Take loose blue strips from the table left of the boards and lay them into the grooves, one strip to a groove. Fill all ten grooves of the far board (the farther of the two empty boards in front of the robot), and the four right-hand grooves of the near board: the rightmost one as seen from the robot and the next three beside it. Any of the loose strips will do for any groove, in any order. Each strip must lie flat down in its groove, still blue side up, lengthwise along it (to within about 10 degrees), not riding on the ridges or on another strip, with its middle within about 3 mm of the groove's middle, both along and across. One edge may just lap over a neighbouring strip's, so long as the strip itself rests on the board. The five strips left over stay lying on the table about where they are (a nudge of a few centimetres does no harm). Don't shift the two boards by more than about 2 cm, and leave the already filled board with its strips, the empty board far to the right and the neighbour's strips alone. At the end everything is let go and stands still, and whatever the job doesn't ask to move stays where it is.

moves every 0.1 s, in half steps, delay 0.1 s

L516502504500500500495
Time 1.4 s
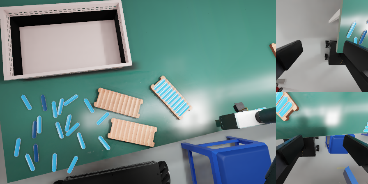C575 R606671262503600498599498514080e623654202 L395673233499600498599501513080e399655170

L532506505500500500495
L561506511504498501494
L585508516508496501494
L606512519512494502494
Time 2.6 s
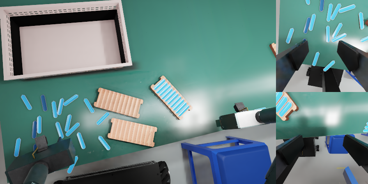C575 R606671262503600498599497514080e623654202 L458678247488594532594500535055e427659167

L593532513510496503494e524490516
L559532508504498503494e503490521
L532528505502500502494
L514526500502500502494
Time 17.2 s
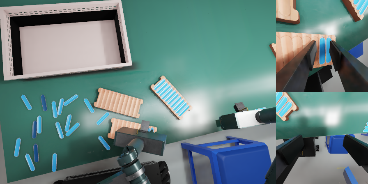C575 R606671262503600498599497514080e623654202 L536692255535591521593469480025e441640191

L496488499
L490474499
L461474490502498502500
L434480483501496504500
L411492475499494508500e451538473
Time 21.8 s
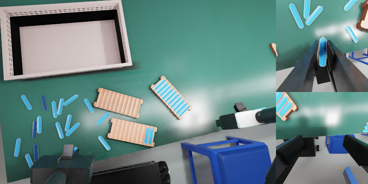C575 R606671262503600498599497514080e623654202 L479687240510596527599491495013e423660166

L624496540500512486500
L622496540498514486500
L622498540498512488500e540458560
L623498542500510488500e535452566
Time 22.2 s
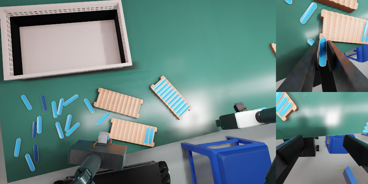C575 R606671262503600498599497514080e623654202 L504687248522594524597481486012e434655174

L604500539501510492500
L591502531501508494500
L564512521
L538518516500502498500
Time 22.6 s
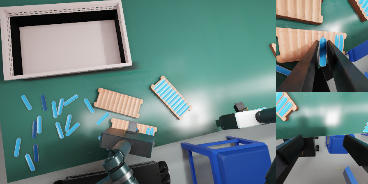C575 R606671262503600498599497514080e623654202 L526688255530593523595474480012e441645185

L525516506
L516512500
L512510498
L508508499
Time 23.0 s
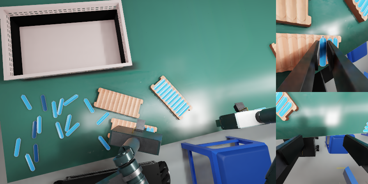C575 R606671262503600498599497514080e623654202 L532691256531592522594473479012e442641189

L506506499
L504504499
hold
hold
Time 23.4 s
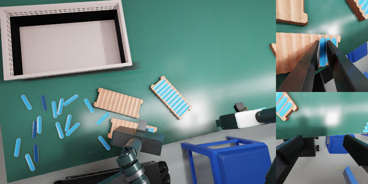C575 R606671262503600498599497514080e623654202 L533692255531592522594473479012e442641190

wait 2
L500502502
L498504502
L498502502
hold
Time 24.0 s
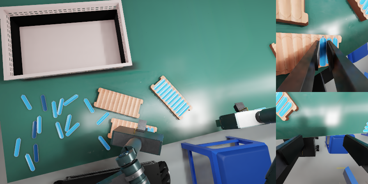C575 R606671262503600498599497514080e623654202 L533692256531592522594474479012e442640190

hold
hold
L500502500500498500514
L500500500500498500512
hold
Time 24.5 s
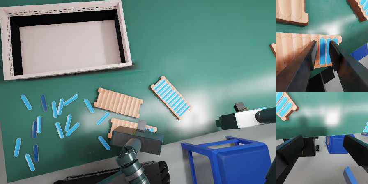C575 R606671262503600498599497514080e623654202 L533692256531592522594473480024e442641190

hold
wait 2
L496488499
L492474501
L465472507502500502500
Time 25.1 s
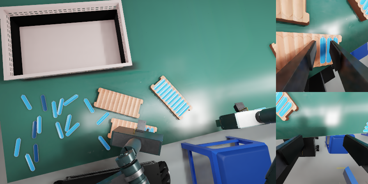C575 R606671262503600498599497514080e623654202 L532691255530593522594474480025e441641190

L440474512503498505500
L415484518507498507500
L396494522508498511500
L386498520508496513500
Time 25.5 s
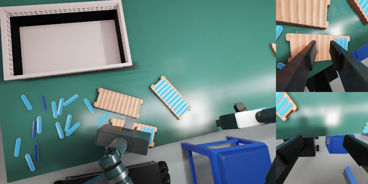C575 R606671262503600498599497514080e623654202 L514687258525593526596480480025e430643190

L384498522510496512500e440526479
L384502522510496512500e443528472
L386504518510494514500
L386504518508496513500
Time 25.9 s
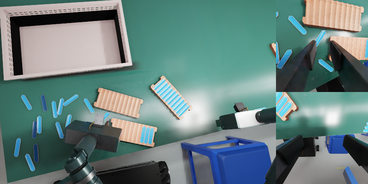C575 R606671262503600498599497514080e623654202 L492686263516593534598490481025e418647187

L388506520508498511500
L407518517507496507500e463524462
L426528512503496505500e482528457
L455532504502498502500
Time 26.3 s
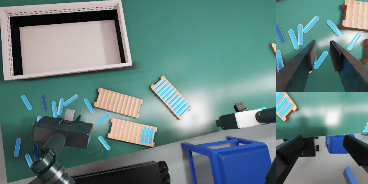C575 R606671262503600498599497514080e623654202 L469689268508591540599499484025e407650182

L475528503
L488524500502500502500
L496518499504500501500e509516477
L498510500e511514481
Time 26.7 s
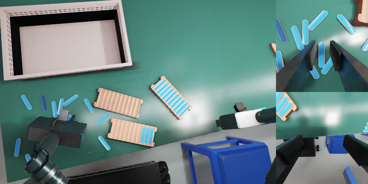C575 R606671262503600498599497514080e623654202 L465694268507590542599500483025e405653178

L503504496
hold
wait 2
L498506502
L498512502
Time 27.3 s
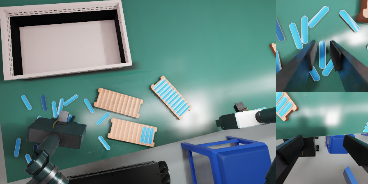C575 R606671262503600498599497514080e623654202 L465695268507590542599500483025e405654176

L498510500
L500508500
L500506500500498500495e513506494
L500502500500498500495e513506494
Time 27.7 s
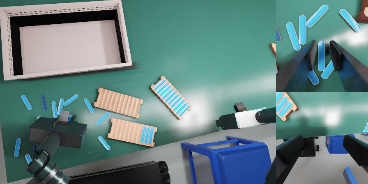C575 R606671262503600498599497514080e623654202 L464697268507590543599500484022e406654175

L502500498500500500494
L500500500500500500494
L500500500500500500494
L500500500500500500494
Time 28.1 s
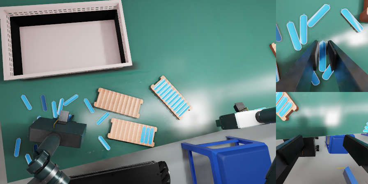C575 R606671262503600498599497514080e623654202 L465697268507590543599500484015e407655174

L500500500500500500495
L500500500500500500495
L500500500500500500495
L500500500500500500495
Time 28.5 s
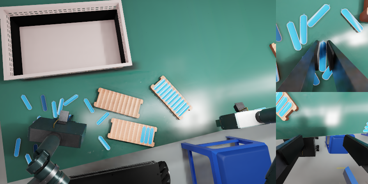C575 R606671262503600498599497514080e623654202 L465697268507590543599500484012e407655175

L502484500500500500507
L504468499
L529456496500502498500
L553446493499502496500
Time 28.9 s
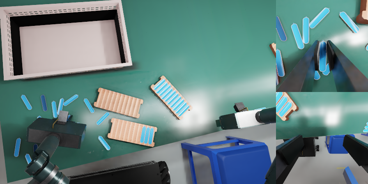C575 R606671262503600498599497514080e623654202 L465693268507590542599500484012e408654176

L588462490499502494500
L615482486499502492500
L626492480497504490500
L626496480497504490500
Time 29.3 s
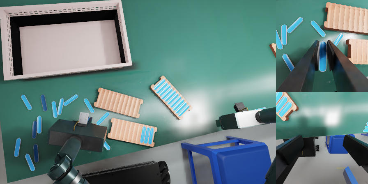C575 R606671262503600498599497514080e623654202 L486686265513590541598494483012e420653180

L626500480499504490500
L626502482499504490500
L612504482497504492500
L595506483499504494500
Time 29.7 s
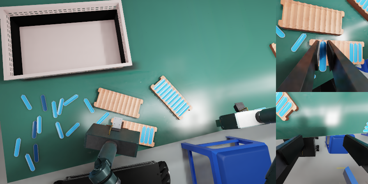C575 R606671262503600498599497514080e623654202 L516686261522590539597485480012e436650181

L566514489
L539522493
L525520495e507492507
L517514496
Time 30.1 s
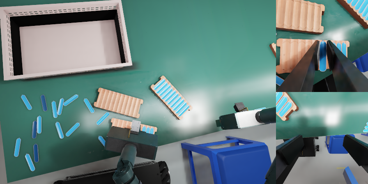C575 R606671262503600498599497514080e623654202 L526690259523589539596484479012e443648181

L512508498
L510508497
L508506499
L506504501
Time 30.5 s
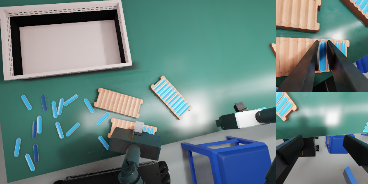C575 R606671262503600498599497514080e623654202 L528692258523589539597484479012e443647182

hold
hold
hold
hold
L500500500500500500514
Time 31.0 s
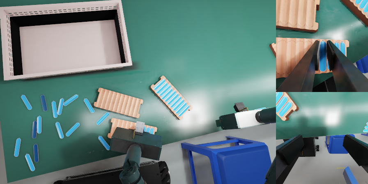C575 R606671262503600498599497514080e623654202 L529692258523589539597485479012e443646183

L500500500498500500512
hold
hold
hold
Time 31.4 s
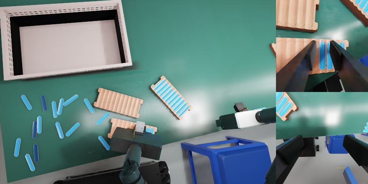C575 R606671262503600498599497514080e623654202 L529692258523589538596484479025e443646183

hold
L494486499
L490472499502502500500
L463470503504508501500
L433474505504514501500
L404486505508522503500e419530484
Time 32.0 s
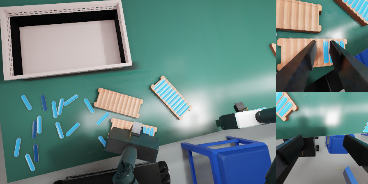C575 R606671262503600498599497514080e623654202 L524687258525589539595485474025e437647183

L384496504509530505500e402532476
L376502503509532505500
L376500505511534508500
L374504504511534508500e396512467
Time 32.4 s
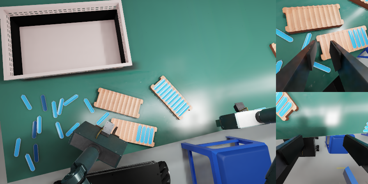C575 R606671262503600498599497514080e623654202 L500686259531587539587491451025e416652180

L374508506509532505500e405510458
L395520501505522505500
L413526502505516505500
L445530500504510503500
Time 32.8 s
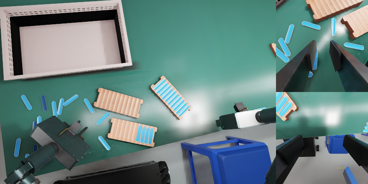C575 R606671262503600498599497514080e623654202 L475688260535586538574499433025e396653173

L467532501502504502500
L488524500502502498500
L498516500e503512478
L498512498
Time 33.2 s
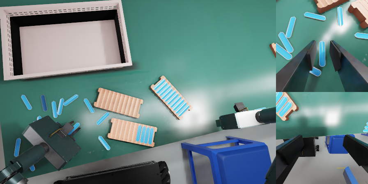C575 R606671262503600498599497514080e623654202 L470693260537585538572500430025e390653169

L502504498
hold
hold
L498506500
L496514499500498498500
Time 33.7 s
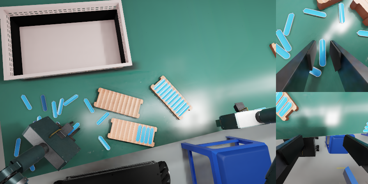C575 R606671262503600498599497514080e623654202 L470694260537585538572500430025e390654168

L498514498
L500512498
L500506500500500500495
L500502500500500500495
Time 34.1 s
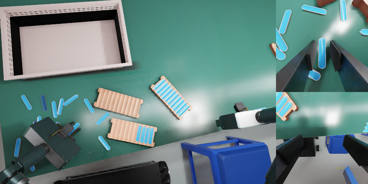C575 R606671262503600498599497514080e623654202 L470696260538584539572499431023e390655166

L500502500500500500494
L500500500500500500494
L500500498500500500494
L500500500500500500494
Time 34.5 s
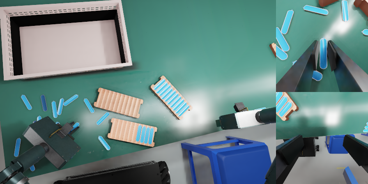C575 R606671262503600498599497514080e623654202 L470696260537584540573500431014e390655166

L500500500500500500495
L500500500500500500495
L500500500500500500495
L500500500500500500495
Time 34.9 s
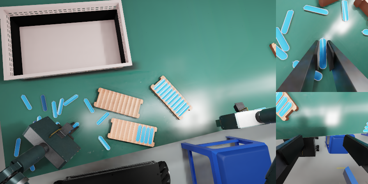C575 R606671262503600498599497514080e623654202 L469696260537584540573500431012e390655166

L502486500500500500507
L502470500
L523456509500494500500
L544444518498490498500
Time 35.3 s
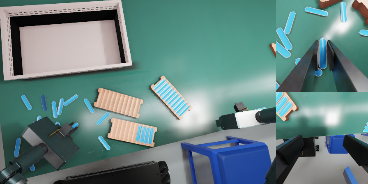C575 R606671262503600498599497514080e623654202 L470694260536585539574500432013e392655168

L580458532497482493500
L605478543497474492500
L617488543497472492500
L619494543497470492500e625488530
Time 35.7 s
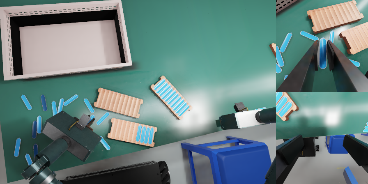C575 R606671262503600498599497514080e623654202 L487686267533584543584495446012e409654176

L619496543495470491500e619476531
L617498541495470491500
L604500537497478493500
L591502531497484495500e563452541
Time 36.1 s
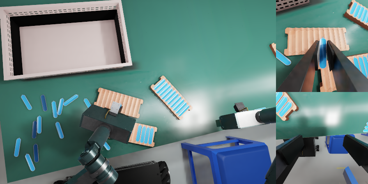C575 R606671262503600498599497514080e623654202 L512686277528584547593488467012e433649183

L561508523499490496500e529458538
L536516515
L523516505
L516512498
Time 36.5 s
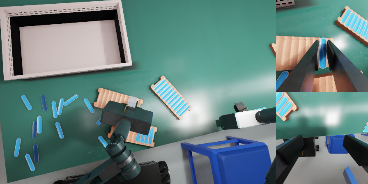C575 R606671262503600498599497514080e623654202 L523689281526584548595486473012e441641189

L512510498
L510508497
L508506497
L506504499
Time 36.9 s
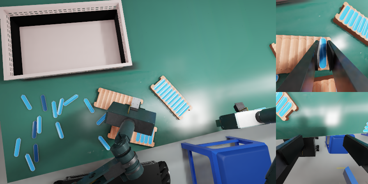C575 R606671262503600498599497514080e623654202 L526691280527584548595486472012e441640191

hold
hold
hold
hold
L500500500500498500514
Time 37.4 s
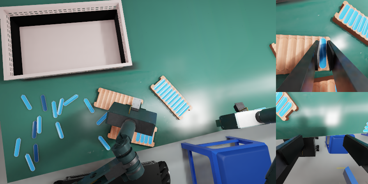C575 R606671262503600498599497514080e623654202 L527692280526584548595486472012e441639191

L500500500500498500512
hold
hold
hold
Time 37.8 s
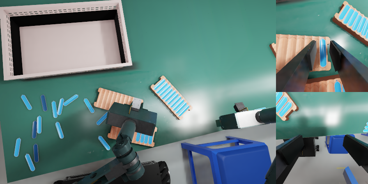C575 R606671262503600498599497514080e623654202 L527692280526583548595486473025e441639192

hold
L494486497
L490472497
L463474491498492502500
L434480483497486504500
L409488475495480503500
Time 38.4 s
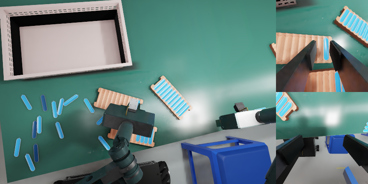C575 R606671262503600498599497514080e623654202 L521687278523584548596487477025e438641191

L389496468493474505500
L384500465493470505500e459540462
L384504465491466507500e467536461
L384506463491466507500
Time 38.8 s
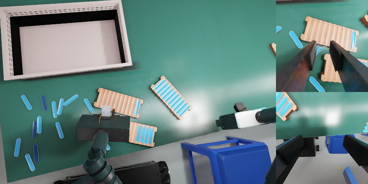C575 R606671262503600498599497514080e623654202 L497685272509588547600491498025e428648185

L384504465493466507500
L384506465493468507500
L386506466493472505500
L405518472493478503500
